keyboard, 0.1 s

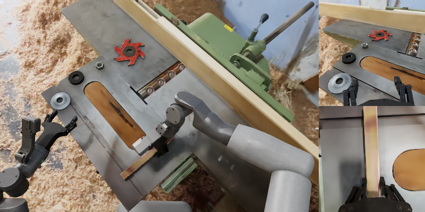R -7 859 207, -34 90 -28, -65 -1 76, 25. L -321 736 302, 29 28 91, 95 -4 -30, 72. Camera 878, 2 91 42, 100 -2 0

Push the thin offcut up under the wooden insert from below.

R> a2 r6 s2 x25 L> d3 i1 e1 j1
